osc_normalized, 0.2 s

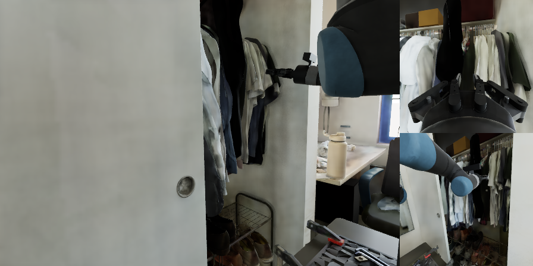R 553 -334 565, 96 17 21, 17 -99 1, 34. Camera 30 474 405, 80 -59 -12, -60 -80 -3

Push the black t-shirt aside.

[0.126, -0.052, 0.285, 0.030, -0.005, -0.137, 0.21]
